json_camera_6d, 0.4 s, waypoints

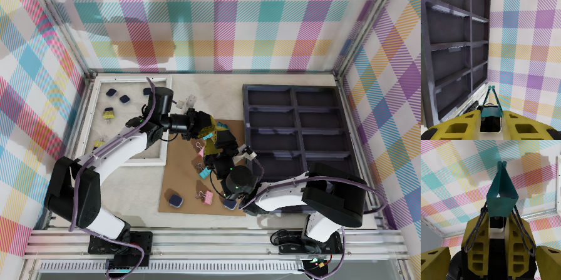R 9 -13 838, -31 -87 38, -34 48 81, 68. L 6 -42 862, 93 6 35, 34 -50 -80, 17. Camera 960, -1 -51 -86
{"right": {"position": [0.009, -0.013, 0.838], "rotation": [0.887, -0.123, 0.444, -0.339, 0.477, 0.811], "gripper": 0.068}, "left": {"position": [0.006, -0.042, 0.862], "rotation": [-0.131, -0.864, 0.487, 0.335, -0.501, -0.798], "gripper": 0.017}}

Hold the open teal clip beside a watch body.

{"right": {"position": [0.011, -0.012, 0.845], "rotation": [0.902, -0.115, 0.417, -0.313, 0.493, 0.812], "gripper": 0.068}, "left": {"position": [0.006, -0.042, 0.862], "rotation": [-0.131, -0.864, 0.487, 0.335, -0.501, -0.798], "gripper": 0.002}}
